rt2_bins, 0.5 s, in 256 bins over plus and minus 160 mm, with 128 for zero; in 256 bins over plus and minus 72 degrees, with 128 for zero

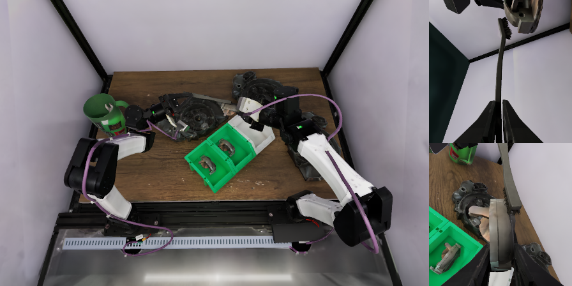R 315 -119 267, 60 67 -43, 78 -37 51, 22. L 358 52 302, 32 -92 23, 44 -7 -90, 6. Camera -141 -13 916, 46 -1 -89, -6 -100 -2

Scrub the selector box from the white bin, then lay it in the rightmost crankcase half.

0 128 128 128 128 128 128 255 125 119 129 128 128 126 255
